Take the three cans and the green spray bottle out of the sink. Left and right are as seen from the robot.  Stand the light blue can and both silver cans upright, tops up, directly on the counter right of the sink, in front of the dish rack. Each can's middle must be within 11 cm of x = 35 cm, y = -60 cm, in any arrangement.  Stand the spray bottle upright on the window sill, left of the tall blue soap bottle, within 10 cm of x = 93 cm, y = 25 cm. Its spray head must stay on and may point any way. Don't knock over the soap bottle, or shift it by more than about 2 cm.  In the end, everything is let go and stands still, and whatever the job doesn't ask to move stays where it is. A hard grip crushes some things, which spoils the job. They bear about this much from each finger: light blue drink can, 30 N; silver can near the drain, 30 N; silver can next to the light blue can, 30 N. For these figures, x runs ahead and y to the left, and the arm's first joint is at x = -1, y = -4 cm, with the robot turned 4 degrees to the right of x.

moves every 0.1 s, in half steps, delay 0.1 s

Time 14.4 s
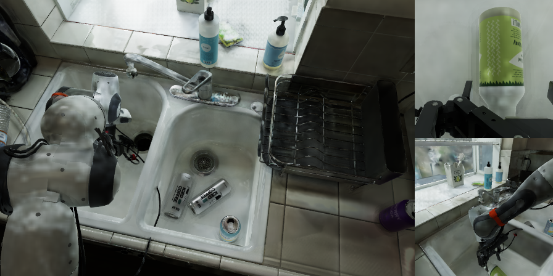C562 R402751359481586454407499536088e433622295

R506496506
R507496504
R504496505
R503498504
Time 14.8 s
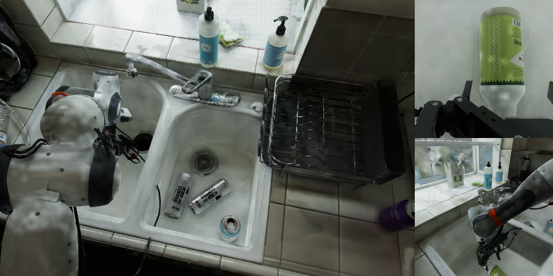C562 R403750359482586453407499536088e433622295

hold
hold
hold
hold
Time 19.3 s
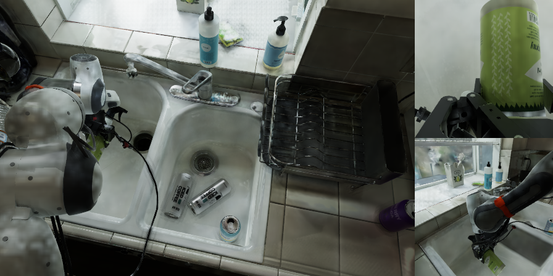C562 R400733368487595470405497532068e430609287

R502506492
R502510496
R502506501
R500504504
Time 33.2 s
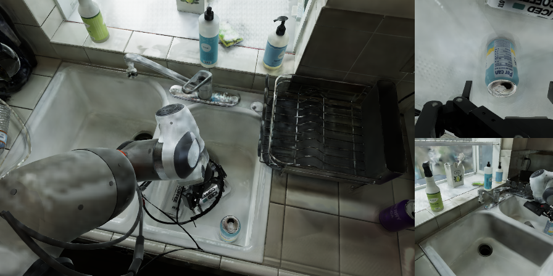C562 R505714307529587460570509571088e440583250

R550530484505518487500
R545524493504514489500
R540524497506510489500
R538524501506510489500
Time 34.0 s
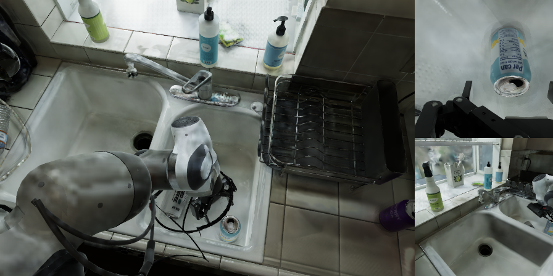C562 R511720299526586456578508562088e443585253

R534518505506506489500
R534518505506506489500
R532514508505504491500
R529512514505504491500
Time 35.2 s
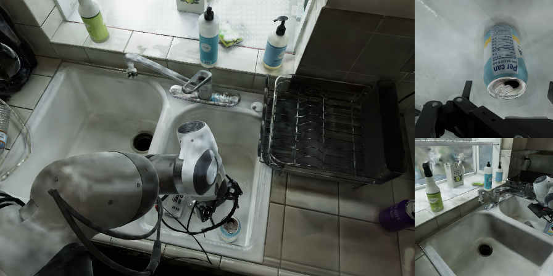C562 R515723299527586457581504559088e444586255

R503498504
hold
hold
hold
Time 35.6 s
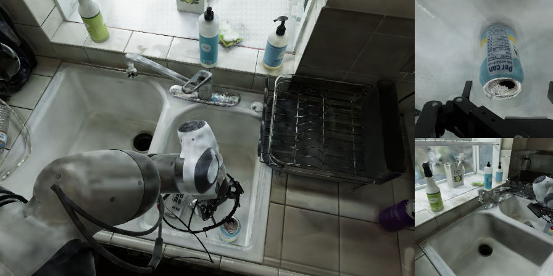C562 R516723299528586457581503559088e444587256

hold
hold
R496498498
R496498498
R497498496
R497498496
R497498496
R497498496
R497498496
R497498496
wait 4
R505512491
R511526483501498498500
R514538478
R519550478
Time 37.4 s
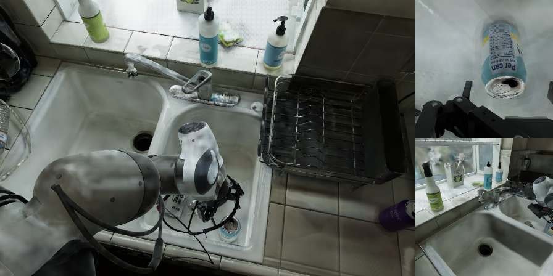C562 R516724298528586456581504559088e444587256

R519554483
R520554488
R520548493
R519542494
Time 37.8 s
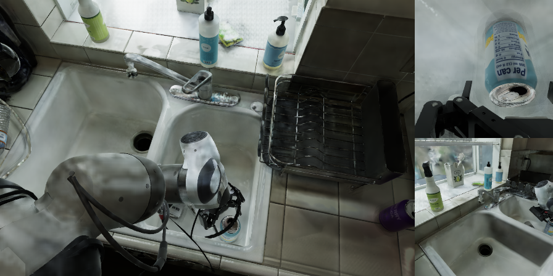C562 R518729294528585456580504559088e445588258

R517536498
R515532497
R514530499
R514530499
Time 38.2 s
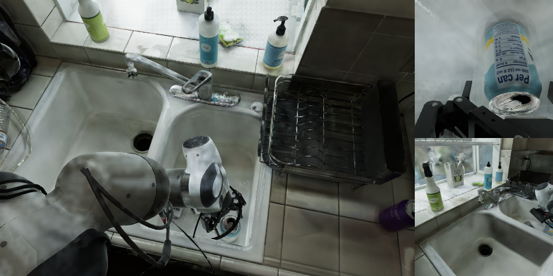C562 R519732292528585456580504560088e447590261

R513530498
R512526500
R511522501
R510518503
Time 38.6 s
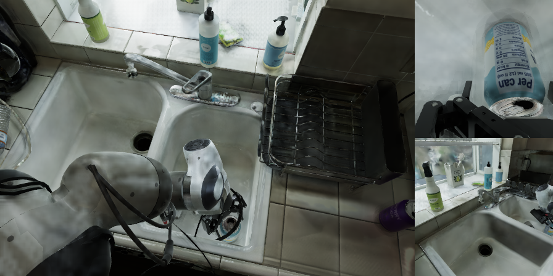C562 R520734292528585456580504560088e447591262

R509516505
R507514504
R504510502
R501506503
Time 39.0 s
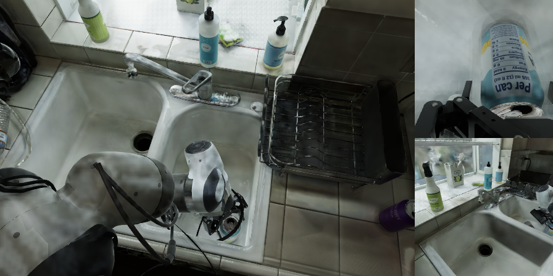C562 R521736292529586457580503559088e448591262

R498502504
R498498504
R498498504
hold
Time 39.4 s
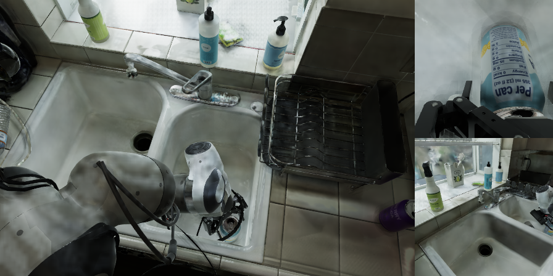C562 R521737292529586458580502559088e448592263

hold
R502496501
R502496501
R502496501
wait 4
R499498497500500500477
R499498497500500500477
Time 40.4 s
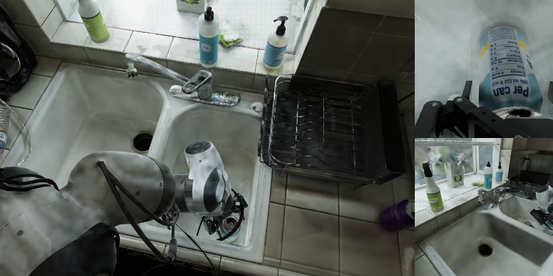C562 R521737292529586458580502559087e448592263

R499498497500500500480
R499498497500502500491
hold
hold
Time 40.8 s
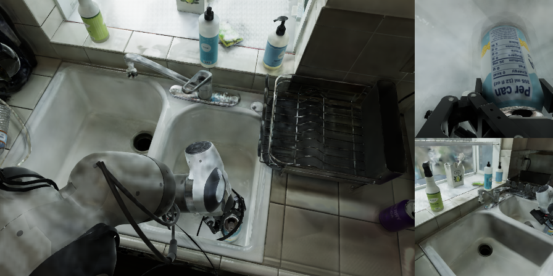C562 R521737292529586458580502559066e448591263

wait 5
R495480504501500503500
R493458508
R489420517506496506500
R485390524509494509500
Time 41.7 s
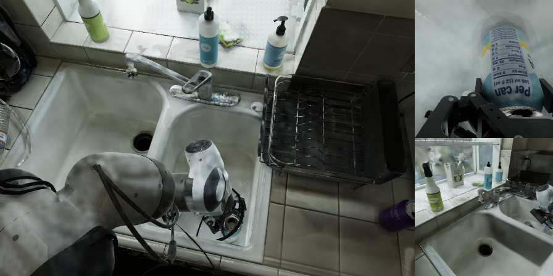C562 R521734292529586457581502559066e448590260

R483368527511490513500
R482358529515490515500
R487358527515488515500
R494360524515488515500
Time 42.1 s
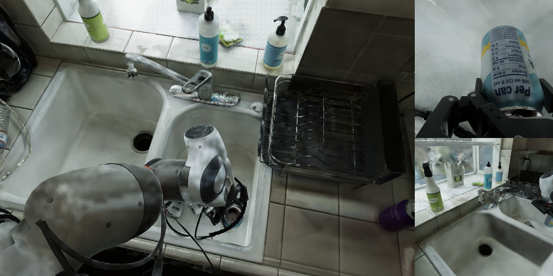C562 R520716296527589462580501561066e444584248

R496404516511490513500
R496448511506492510500
R496486507502494508500
R497508505499496506500
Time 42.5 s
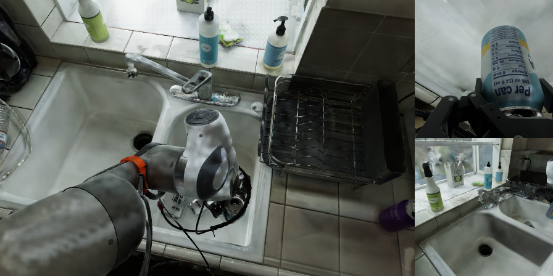C562 R520700298525592469577501563066e440580236

R497514505500496504500
R499512506
R502512505
R502508505
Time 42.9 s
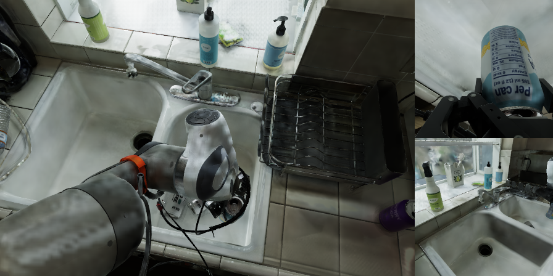C562 R519700298523592469577502564066e440580236

R503506506
R505502507
R506500506
R506498506
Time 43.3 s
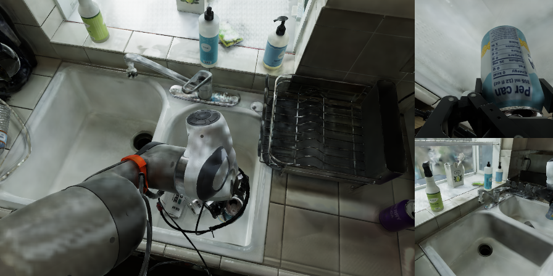C562 R519701298523592469576503565066e440580237

R505498503
R504498502
hold
hold
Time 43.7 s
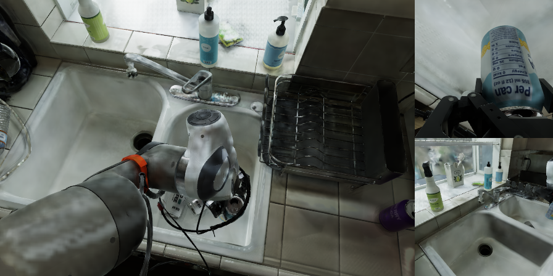C562 R520701299523592469576502565066e441580237

hold
R510472503501500503500
R519442506503498504500
R537410507507496508500
R546390500509496512500
R554388493508496511500
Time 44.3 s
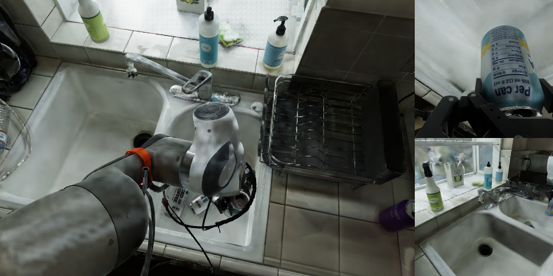C562 R524694301522594472575502566066e441580236

R556394485504498509500
R561416481
R563434480496500503500
R572452478494502499500
